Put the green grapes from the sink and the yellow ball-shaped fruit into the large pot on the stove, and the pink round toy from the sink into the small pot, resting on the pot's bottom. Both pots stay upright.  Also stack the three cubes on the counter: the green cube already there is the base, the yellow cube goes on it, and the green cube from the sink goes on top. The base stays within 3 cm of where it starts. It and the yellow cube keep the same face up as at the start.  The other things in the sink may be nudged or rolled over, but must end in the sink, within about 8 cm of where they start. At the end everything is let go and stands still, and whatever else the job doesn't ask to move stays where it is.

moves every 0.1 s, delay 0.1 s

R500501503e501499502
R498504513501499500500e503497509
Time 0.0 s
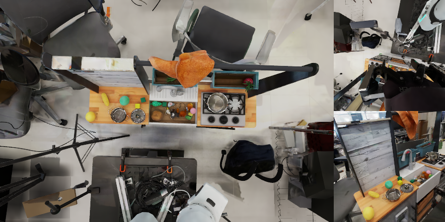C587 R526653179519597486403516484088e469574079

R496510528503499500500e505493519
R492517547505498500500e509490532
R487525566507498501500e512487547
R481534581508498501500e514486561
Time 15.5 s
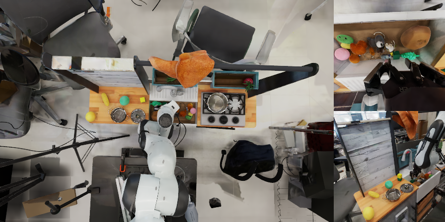C587 R499792270499596529400497507056e491643186

hold
hold
hold
hold
R498506502499498500485
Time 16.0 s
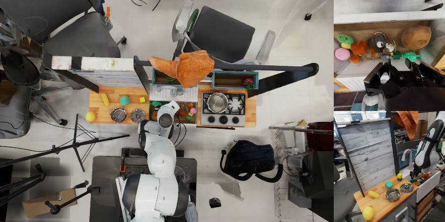C587 R499791270499596529400497507056e491643186

R496514505499496500486
R495520507499496499488
R495524510500496499500
R497523509500496499500
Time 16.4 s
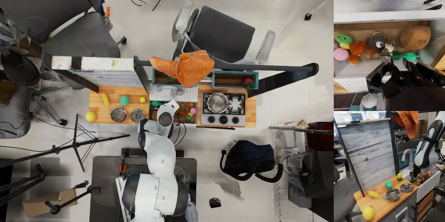C587 R498793271499596527400497506041e491644186

R500523508501496499500
R504521507501497499500
R505517506501497499500
R504516506501497499500
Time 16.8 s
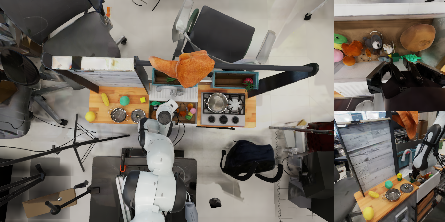C587 R498797272499597526400497505041e490649186

R504516506501497499500
R503514505501497499500
R502516505501497499500
R502517504501496499500
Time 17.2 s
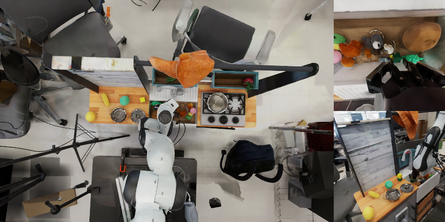C587 R498799273499597526400497506041e490651186

R501516504501496499500
R501513504501496499500
R501511503501497499500
R501509503501497499500
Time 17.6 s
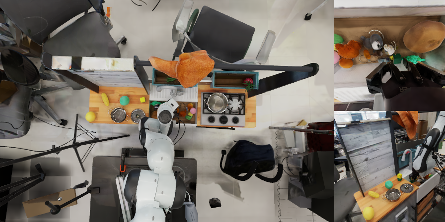C587 R498801273499597526400497505041e490653186

R501509502501497499500
R501508502501497499500
R501508502501497499500
R501506502
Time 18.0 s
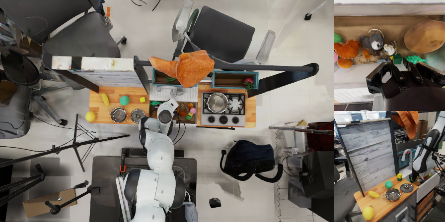C587 R498802273499596526400498504041e490654186

R501503502
hold
hold
R501498500
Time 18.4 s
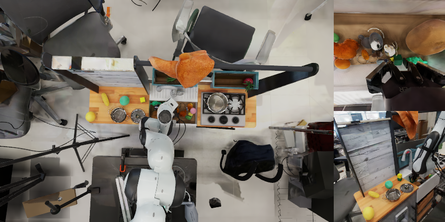C587 R498803274499596527400498502041e490656186

R501498499
R501498499
R501498499
hold
hold
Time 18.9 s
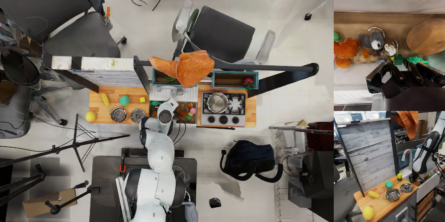C587 R499803274499596527400499502041e490656186

R499499499
R498499499
R498499499
R498499499500500501460
R498500498500500501460
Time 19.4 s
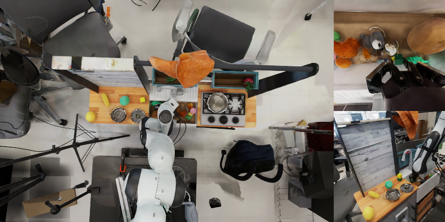C587 R499803274499596527400499502040e490656186

R498499498500500501461
R499499498500501501470
R499493497500500500470
R499488495500500500470
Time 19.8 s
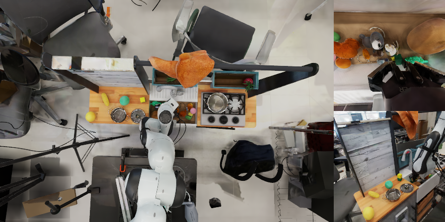C587 R499803274499596528400498502030e491655186

R499477493
R499468491
R500452488
R501440485
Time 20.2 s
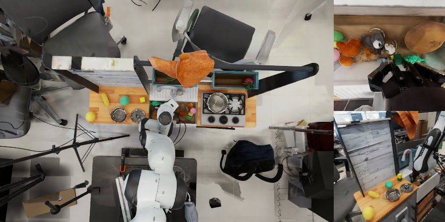C587 R498797273499596529400499502030e491648186

R493430484499499501490
R484425484499497501490
R472425487500494500490
R463427489501492500490
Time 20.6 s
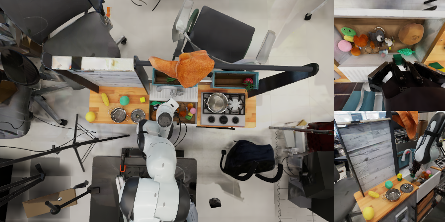C587 R496781272498595530400498501030e491634184

R457433492502491499490
R453438495503489499490
R455448499503489498490
R459456501503490498490
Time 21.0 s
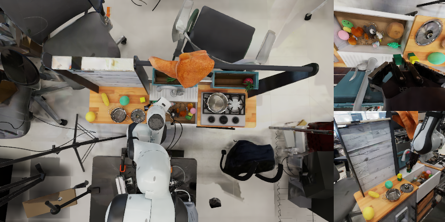C587 R481760272494594533401497490030e486617180

R464468507503491498490
R468478510503492498490
R478487510502494498490
R483496512502495498490
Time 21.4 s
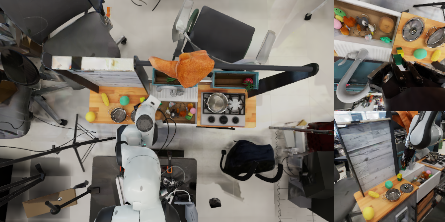C587 R470752274492593535402498481030e482611177

R487502513502495499490
R489504515502496499490
R490506518502496499490
R492507518502497499490
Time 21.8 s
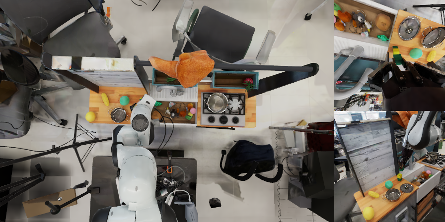C587 R466752274491593535403499477030e480611178

R494510517
R496512515
R498513515
R498514515
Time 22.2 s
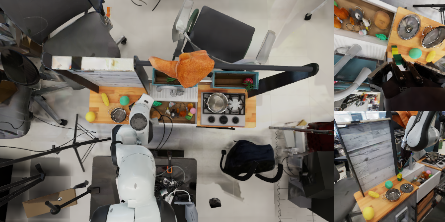C587 R464754275490593535403499476030e479613179

R499513515
R500510514
R500507514
R501505513
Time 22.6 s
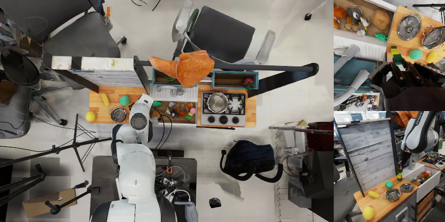C587 R463756275490593535403498476030e479615180

R501504513
R501504513
R502504511
R502504507
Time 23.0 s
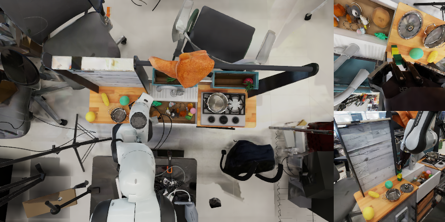C587 R463757278490593536403499475030e479616180

R502503504
hold
hold
R500498499
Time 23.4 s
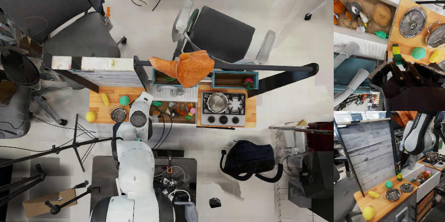C587 R464758279491593537403500475030e478618181

R500498498
R500498498
R500498498
R500498498
R500498498
R500498498
R500498498
R500502497499502501490
R500505497499504502490
R500508497499506503490
R500511496498507503490
R499512497499506503490
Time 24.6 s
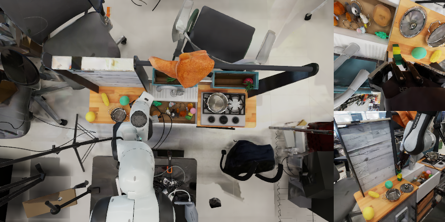C587 R464758279491593536403499478030e478618181

R498512498499504502490
R497511499499503502490
R497510500500503502490
R497509501500503502490
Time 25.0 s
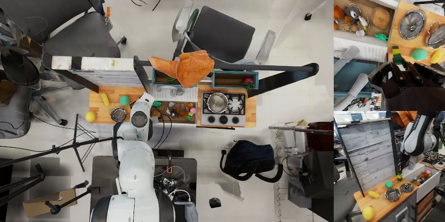C587 R464760278491593535402498479030e478619182

R497507502500503502490
R498506502501503502490
R498505503501503502490
R498505503501503502490
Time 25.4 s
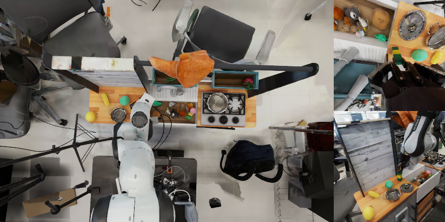C587 R464761277491593535402498479030e478620182

R498505503500503502490
R498504503500503502490
R498503503
R498501503
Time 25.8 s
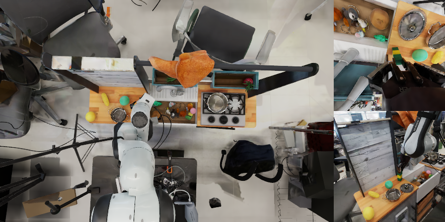C587 R464762277490593536402497481030e478620182

R498500502
hold
hold
hold
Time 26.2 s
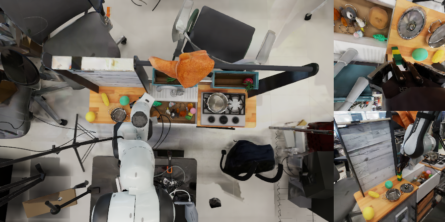C587 R463762278490593536402497482030e478621182

hold
hold
hold
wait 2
R500500499500499499527
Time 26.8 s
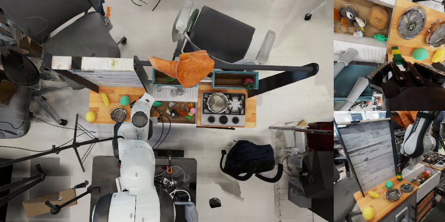C587 R463762278490593536402496482030e479621182

R500500499500499499527
R500499499500499499527
R500499499500499499520
R501488497500499499512
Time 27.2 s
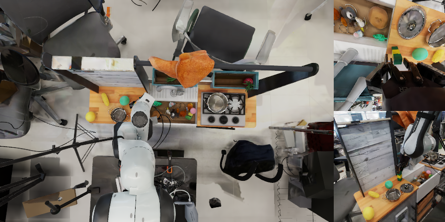C587 R463762278490593536402496482053e479621182

R501478496
R504465492499501502500
R507455486498503504500
R513464478496508510500
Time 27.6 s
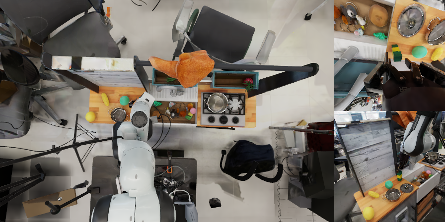C587 R463757280489592538402495483056e481618181

R520476471494512515500
R524491467492514519500
R526501467492515520500
R525509472493514521500
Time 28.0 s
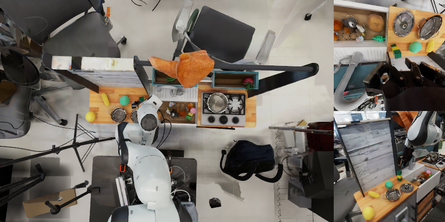C587 R470752273479591536402478498056e494614175

R521515478494514521500
R517525486494514522500
R516533492494515522500
R514539499495514521500
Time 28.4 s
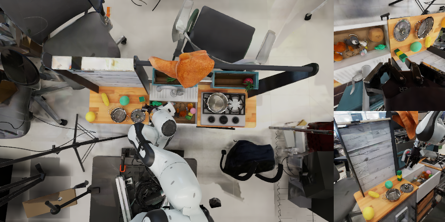C587 R478757266467588534410460515056e512620170

R514542506496514521500
R512544512497512519500
R509543515498511517500
R505532515499507513500
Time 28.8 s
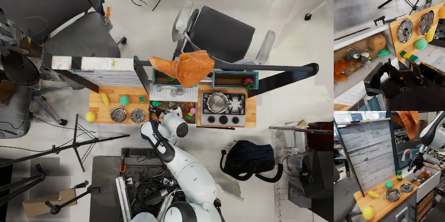C587 R483769266456583536421446530056e523634168

R501528516500505509500
R498522516500503507500
R497519515500502505500
R497517513500501504500
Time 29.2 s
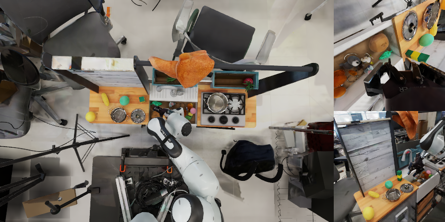C587 R484777269453579538427440534056e526645167

R498514510499500503500
R498513509
R498511509
R498510508
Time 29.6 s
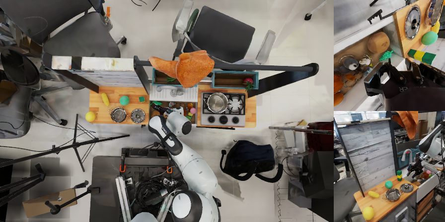C587 R483781270451579538429439535056e526650168

R498511507
R498512506
R499510505
R499508504
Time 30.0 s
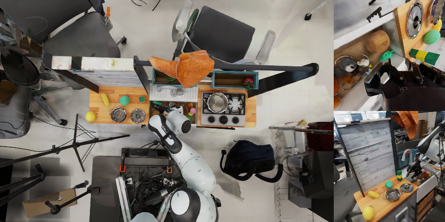C587 R482783272451578539429438535056e525652169

R500505503
R501504502
R501503501
R501503501
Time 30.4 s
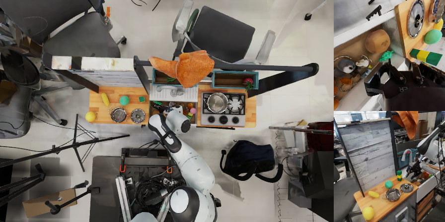C587 R482784273451578539430438535056e524654169

R501503500
R501503500
R501502499
hold
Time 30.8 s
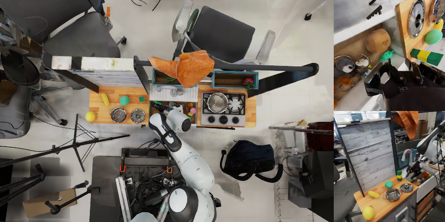C587 R482785273450578537429439535056e524654170

hold
hold
hold
R498502501500500501460
R495506502500500501460
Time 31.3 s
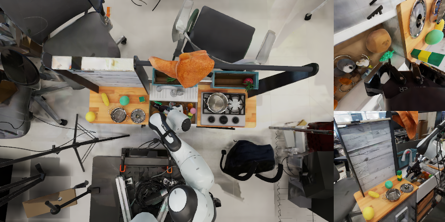C587 R482785273450579537429439535054e523654170

R493509504500500501460
R492512506500500501460
R491514507500500501465
R492515507500500501474
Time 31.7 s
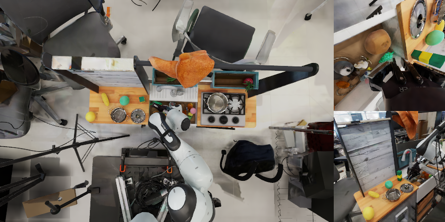C587 R480787273449578536429438534017e522656171

R492515507500500501483
R493515507501500501492
R494517507
R495518507
